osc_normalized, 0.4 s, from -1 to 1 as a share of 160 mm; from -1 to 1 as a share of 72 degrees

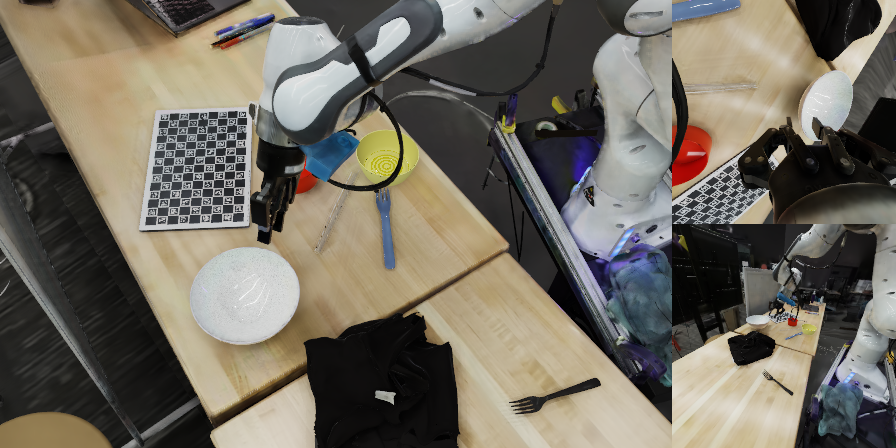R 609 -63 103, 27 36 -89, 56 69 45, 41. Camera 681 569 1030, -16 -55 -82, -96 28 0

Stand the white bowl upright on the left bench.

[0.051, 0.097, -0.183, 0.000, 0.000, 0.000, 0.09]
